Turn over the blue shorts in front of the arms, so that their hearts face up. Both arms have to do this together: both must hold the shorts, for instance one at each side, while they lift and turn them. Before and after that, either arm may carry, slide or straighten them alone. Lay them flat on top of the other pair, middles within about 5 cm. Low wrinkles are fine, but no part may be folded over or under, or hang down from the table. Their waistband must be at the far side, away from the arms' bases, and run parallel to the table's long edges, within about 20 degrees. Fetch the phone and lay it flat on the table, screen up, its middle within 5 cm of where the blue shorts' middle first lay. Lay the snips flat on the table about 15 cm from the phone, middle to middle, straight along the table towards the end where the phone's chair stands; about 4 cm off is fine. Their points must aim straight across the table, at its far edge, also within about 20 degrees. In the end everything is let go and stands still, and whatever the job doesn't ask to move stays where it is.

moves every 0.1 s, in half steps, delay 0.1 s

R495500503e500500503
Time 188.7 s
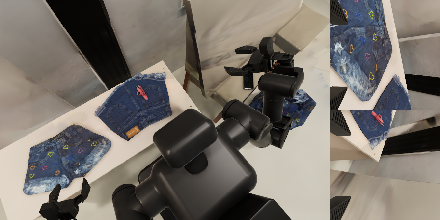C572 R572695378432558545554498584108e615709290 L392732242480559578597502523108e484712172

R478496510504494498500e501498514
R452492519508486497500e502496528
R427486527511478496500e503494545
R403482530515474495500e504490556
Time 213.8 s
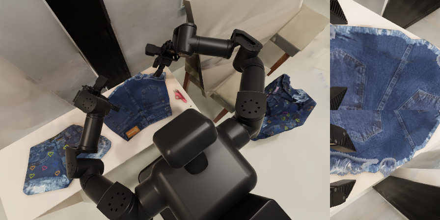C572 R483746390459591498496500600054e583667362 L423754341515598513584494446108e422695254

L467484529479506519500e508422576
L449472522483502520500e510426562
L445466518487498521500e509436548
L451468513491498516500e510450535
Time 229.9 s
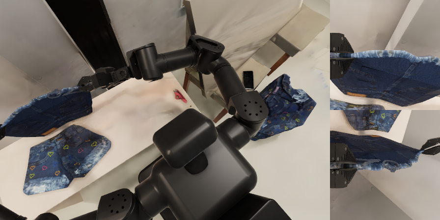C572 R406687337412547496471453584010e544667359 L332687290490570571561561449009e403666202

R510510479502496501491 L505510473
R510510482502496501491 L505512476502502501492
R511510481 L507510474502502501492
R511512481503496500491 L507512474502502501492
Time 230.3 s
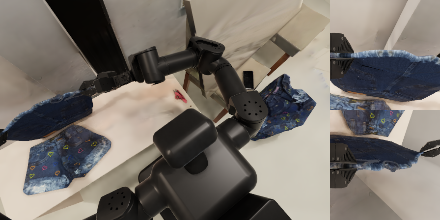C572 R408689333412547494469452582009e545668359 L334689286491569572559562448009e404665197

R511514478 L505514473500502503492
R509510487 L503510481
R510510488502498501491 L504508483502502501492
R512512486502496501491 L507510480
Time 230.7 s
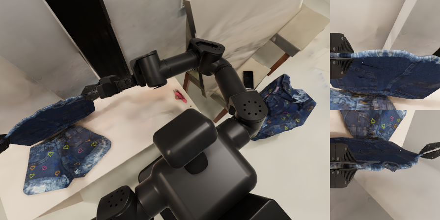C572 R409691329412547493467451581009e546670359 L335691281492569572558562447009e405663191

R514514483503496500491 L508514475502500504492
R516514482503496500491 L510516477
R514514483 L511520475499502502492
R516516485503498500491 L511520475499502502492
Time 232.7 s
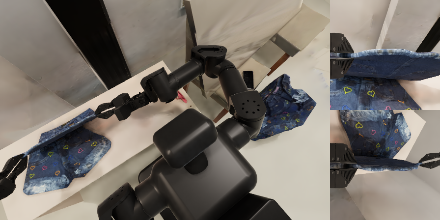C572 R421706311414548485457446572009e552675359 L348706263493563577548570447009e412644178

R513520485503496500491 L503522479503500503492
R513520485 L503520479
R513520485501498498491 L503520479500500503492
R513520482503496497491 L503518479499500504492
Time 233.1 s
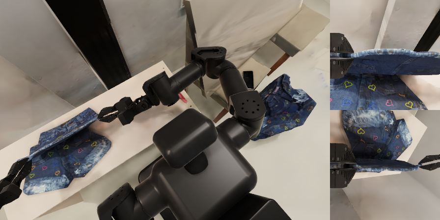C572 R424711307414549484455445570009e553677359 L350711259494562578545571447009e413644177

R508510491 L496508486
R507512492503498500491 L496510486500498503492
R508518491 L497516485502500504492
R510524485503498500491 L501520480502500504492
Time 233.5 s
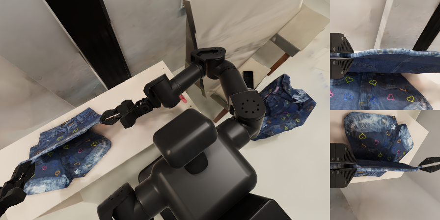C572 R425713305415550483454444568009e553677358 L352714257494562578544572446009e413643177

R512524484504496498491 L500520482502500504492
R512522484504496498491 L500522482
R512522484504496498491 L499518483502498504492
R510524485 L500520482503500505492
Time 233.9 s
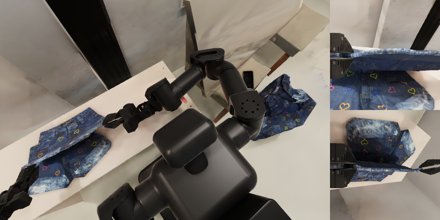C572 R427718302416551483452442566009e554678358 L354718254494561579541574446009e414644176

R510524485501496498491 L499520480
R508514488 L494512489
R508516491504498498491 L496514489499498504492
R508520491504498498491 L498518487500500506492
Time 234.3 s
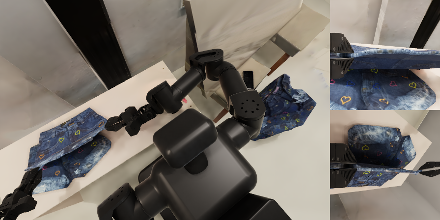C572 R429722300416552482450441564009e553679358 L356722251494560580539575446009e414645176

R510524485505496497491 L499520483500500506492
R510524485505496497491 L497520485502500507492
R510526485505496497491 L497522485500500506492
R509524487504496498491 L497522485500500506492
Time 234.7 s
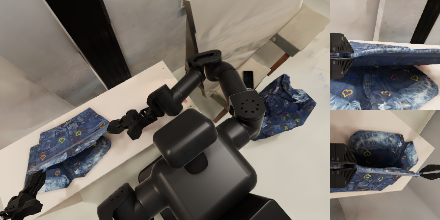C572 R430726297418554481447440560009e552680357 L357727248493560580535576446009e414646175

R509524487504496498491 L497522485500500506492
R509524487505498497491 L497522485500500506492
R507516492 L495514490
R507514492503498497491 L494512492499498504492
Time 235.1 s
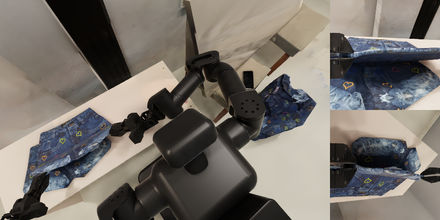C572 R432730294419555482445439557009e551681356 L359731245493559580532577446009e414647175

R507518492503498497491 L494514492500500506492
R506520490504496498491 L495516488500500506492
R505518491 L494514489500500506492
R507518492503498497491 L494514492
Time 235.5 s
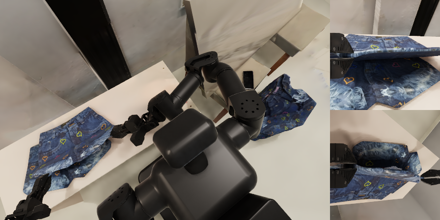C572 R433733293420556481444438555009e550681356 L360734244493559580530578445009e414647175

R504514495 L492512493499498504492
R504514495503498497491 L494512492
R504514495 L494508492500500506492
R504512495504498498491 L492508493
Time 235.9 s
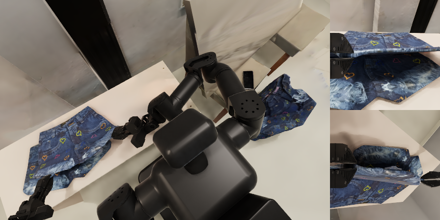C572 R434736291421558481442438553009e549682356 L361737243493559580528579445009e414647175

R503510497 L493506496
R504508498 L493508496
R504508498501500498491 L494506495499500504492
R504508498 L493506496
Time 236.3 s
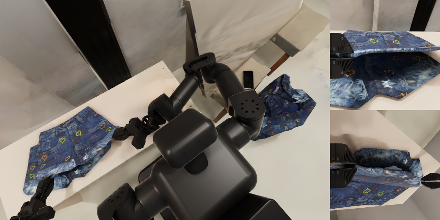C572 R434738290421558481442437551009e549682355 L361738242493559580527579445009e414648175

R503506497503498497491 L491504498
R503506497 L491504495
R501506498 L491504495
R502506501 L493504496
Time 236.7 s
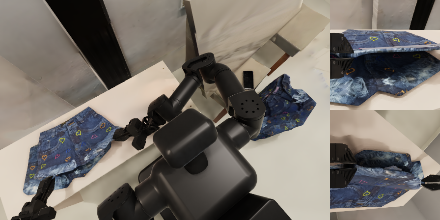C572 R435739290422559481440437550009e548682355 L362739241493559580526579444009e414648175

R502506501 L493504496499498504492
R503506500 L493504496
R503506497501500498491 L493502496
R503506497 L491502495
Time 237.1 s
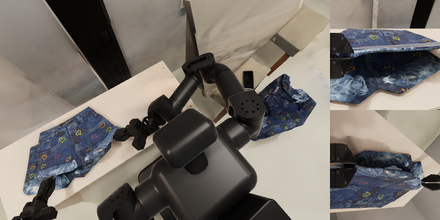C572 R435739290422560482440437550009e548682355 L362740241492559580525579444009e414648175

R503506497 L491504495500500503492
R503506497501498498491 L493504496
R504508498 L493504496
R503506500 L493504496499498504492
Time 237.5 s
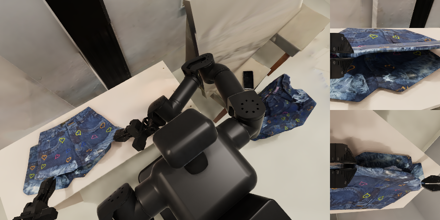C572 R435740289422560482440437549009e547682355 L362741240492559580525579444009e414648175

R503504500 L493504496
L491498498
L490498496
L490498496
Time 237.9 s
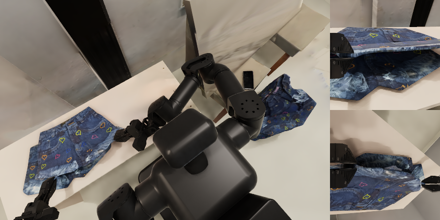C572 R435741289422560481439437549009e547682355 L363742240492559580524579444009e414648174

L490498496
L491498498
L491498498
L491498498
L491498498
L491498498
L491500498
L491500498
L491498498
L491498498
R500502500501500498535 L491500498
R500502500501500498535 L491500498
R500498497500500500529 L496498499
R498494496499500502512 L505500504
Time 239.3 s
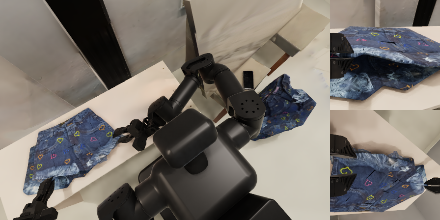C572 R436742290423561482439437549035e547682355 L360742239489560580523579444009e414647174

R498496496 L505500504
R498498496 L503500503
L503500503
L503500503
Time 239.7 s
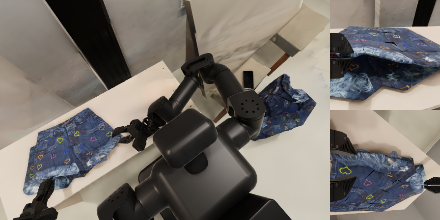C572 R435741289423561482439437549042e547682355 L361742239490560580523579444009e414648174

R509490502 L495504496
R516482503 L489506488499502502492
R516484506 L485504484
R515482507 L479502485496500502492
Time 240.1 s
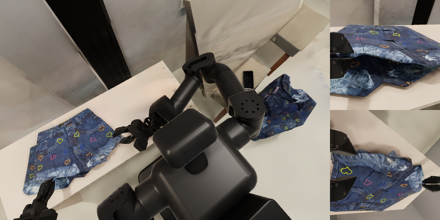C572 R437739289423561482439438549042e549681355 L360743238491560579523579443009e414649175

R518482510 L478506483495502503492
R518478510 L474506481495502503492
R518480510 L474504481497500503492
R516480509 L476504479496500505492
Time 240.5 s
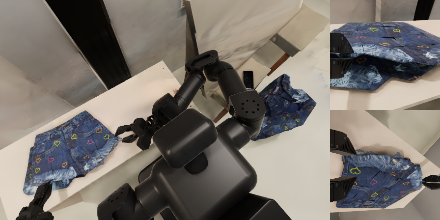C572 R441736290423561482439438549042e552680357 L357744234492563577521577440009e412653177

R513484509 L480504483
R509488508 L482504487497500503492
R508490507 L483506486497500503492
R506492505 L483504486497500503492
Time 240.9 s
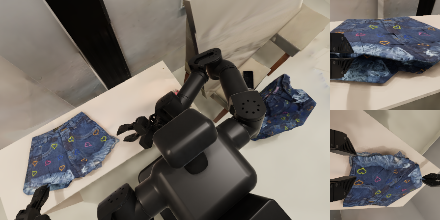C572 R444733291423561482439437549042e554678358 L353746231491565576519576437009e411656179

R506494505 L485504487497500503492
R505496507 L487504491497500503492
R503496505 L488504492
R503494505 L489504491497500503492
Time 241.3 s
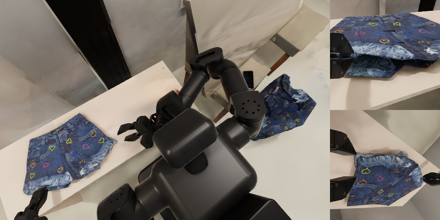C572 R445732291423561482439437549042e555678359 L351747228490567574518574436009e410659180

R505494504 L488502492
R503496505 L491502492
R503498505 L491500495500500503492
R503498505 L491500495
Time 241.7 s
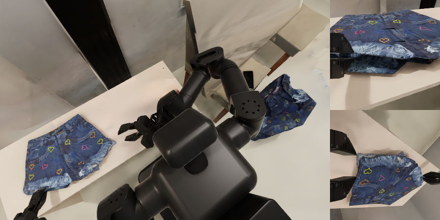C572 R446731291423561482439437549042e556677359 L350749226490567573517574434009e410661181

R502496504 L491500495
R502498504 L494500498
R500498506 L494500498499500502492
R502500504 L495500496
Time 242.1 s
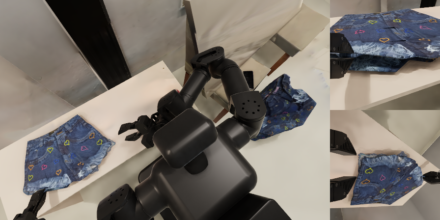C572 R446730291423561482439437549042e556677359 L349749226490568573516574434009e410662182

L495502496
L495502496499500502492
L494500498
L495500496
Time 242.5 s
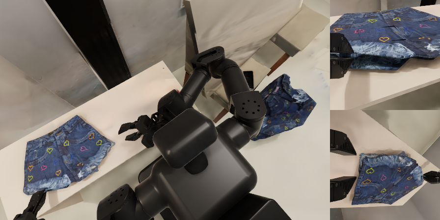C572 R446730291423561482439437549042e556677359 L349750225490568572516573433009e409662183

L495500496500500503492
L495502496
L497502495
L497502495
